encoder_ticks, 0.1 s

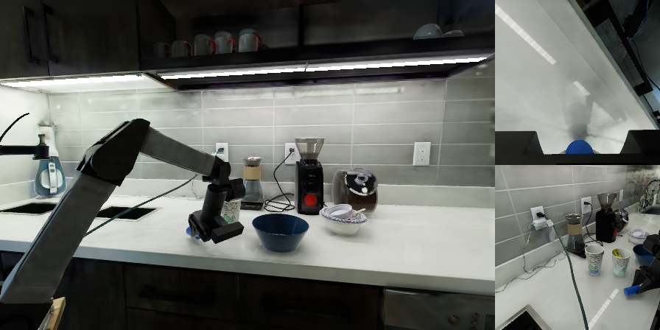R joints 15 121 98 -68 -22 93, 364 205 30, -11 36 -93, -98 -21 3, 27. Camera 176 -414 315, 52 85 -11, 85 -53 -1
2216,3427,3165,1275,1794,3103,27

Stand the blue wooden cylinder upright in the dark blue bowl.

2248,3377,3303,1165,1908,3090,22
